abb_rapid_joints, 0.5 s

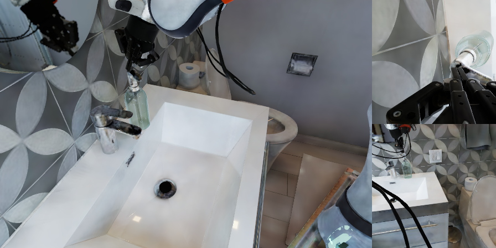R joints 47 -2 -25 -122 0 150 -88, 603 241 342, 43 18 -89, -82 -32 -47, 0. Camera 58 501 644, 58 -48 -66, -64 -77 0
MoveAbsJ [46.9,-2.4,-24.8,-122.5,-0.5,149.6,-88.4], vmax, fine, tool0;
g_MoveTo 0.5;

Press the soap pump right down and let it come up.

MoveAbsJ [46.7,-0.6,-25.1,-123.3,0.2,152.1,-89.2], vmax, fine, tool0;
g_MoveTo 0.0;
